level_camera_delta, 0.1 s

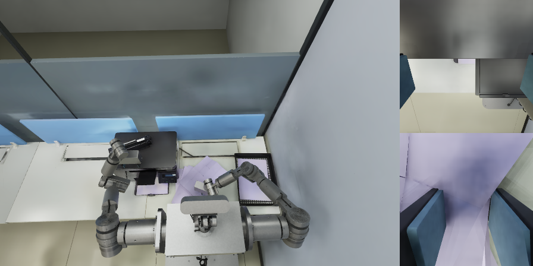R 43 1431 390, -3 100 3, 94 3 -35, 31. L -403 1145 483, -1 100 2, 100 1 3, 82. Camera 1447, 0 85 53, 100 0 0

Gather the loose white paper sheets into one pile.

R495502499498500497490
